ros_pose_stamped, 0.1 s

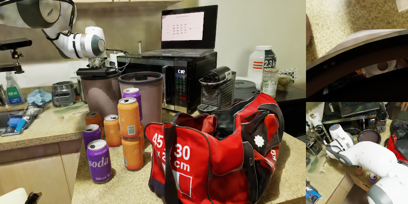R 540 383 114, -7 -5 -100, -61 79 0, 73. Camera 95 -487 438, 63 70 -33, 73 -68 -5
pose: {position: {x: 0.5403, y: 0.3829, z: 0.1145}, orientation: {x: 0.324, y: -0.945, z: 0.012, w: 0.039}}
gripper: {position: 0.0725}

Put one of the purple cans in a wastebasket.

pose: {position: {x: 0.5404, y: 0.3829, z: 0.1235}, orientation: {x: 0.324, y: -0.945, z: 0.012, w: 0.039}}
gripper: {position: 0.0727}
